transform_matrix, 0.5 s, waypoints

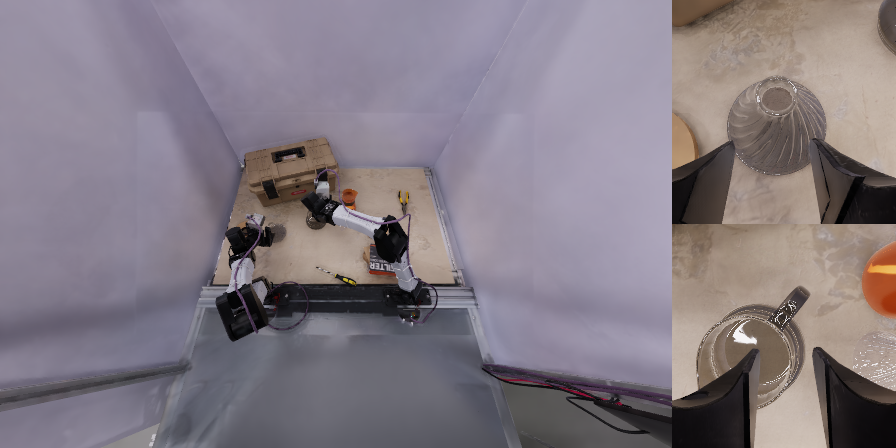R 383 73 116, 77 4 -63, 6 -100 0, 39. L 275 326 83, 86 -27 -43, -29 -96 3, 55. Camera -162 16 961, 48 -1 -88, 0 -100 1
right matrix: 0.632 0.057 0.773 0.383 0.036 -0.998 0.044 0.073 0.774 0.000 -0.633 0.116; gripper: 0.039
left matrix: 0.422 -0.293 0.858 0.275 -0.106 -0.956 -0.275 0.326 0.900 0.025 -0.434 0.083; gripper: 0.055

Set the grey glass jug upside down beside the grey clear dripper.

right matrix: 0.639 0.050 0.767 0.382 0.048 -0.999 0.025 0.074 0.767 0.021 -0.641 0.092; gripper: 0.040
left matrix: 0.342 -0.342 0.875 0.275 -0.116 -0.940 -0.322 0.324 0.933 0.009 -0.361 0.116
